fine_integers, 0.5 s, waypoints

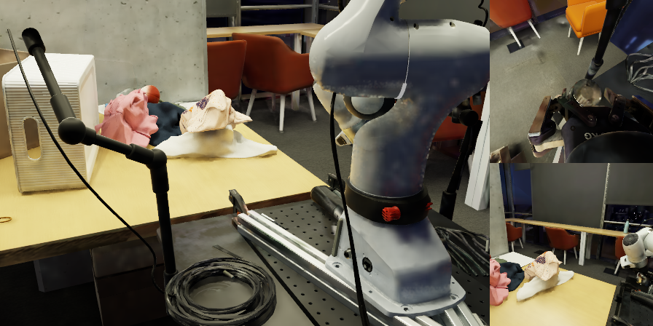R 250 -265 33, -31 -56 -77, -87 50 0, 88. Camera -582 444 515, 87 -31 -38, -34 -94 0
25015,-26531,3322,12573,-21675,4587,8841

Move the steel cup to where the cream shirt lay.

25069,-26389,3459,12582,-21645,4646,8860
